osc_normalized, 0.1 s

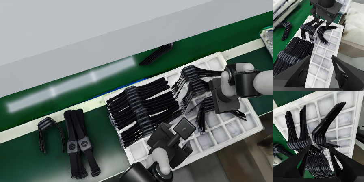R 363 -261 108, 8 -1 -100, -98 20 -9, 60. L 293 -85 161, 31 -66 -69, -90 -44 0, 64. Camera 225 71 891, 31 -11 -94, -34 -94 0

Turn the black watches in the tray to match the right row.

[-0.045, -0.002, 0.060, 0.000, 0.008, -0.097, -0.32, 0.000, 0.000, 0.000, 0.000, 0.000, 0.000, -0.44]
